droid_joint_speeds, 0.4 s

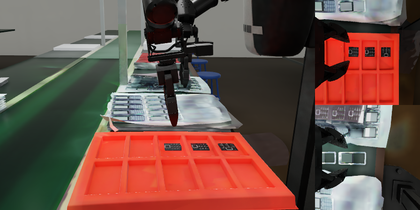R joints -65 -80 90 -112 54 -51 46, 274 -362 56, 1 0 -100, -9 100 0, 67. L joints -120 37 -157 -101 -12 -31 -34, 351 248 97, -15 -1 -99, -6 100 -1, 61. Camera 393 1088 397, 0 -96 -29, -100 -1 1

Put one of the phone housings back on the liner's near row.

[0.09, 0.10, 0.06, 0.12, 0.13, 0.11, -0.10, 0.26, 0.00, 0.00, 0.00, 0.00, 0.00, 0.00, 0.00, 0.33]
